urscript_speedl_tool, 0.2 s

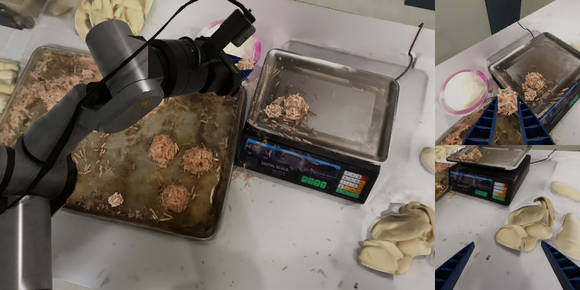R 393 678 -67, -13 58 80, 99 5 13, 101. L 51 561 367, 65 61 46, 58 0 -82, 27. Camera 820, 0 94 34, 100 0 0

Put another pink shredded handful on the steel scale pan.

speedl(in_tool([0.000, 0.000, 0.000, 0.00, 0.00, 0.00]), a=5) # right
rq_move(0) # right
speedl(in_tool([-0.017, 0.049, 0.190, -0.21, -0.01, 0.01]), a=5) # left
rq_move(193) # left
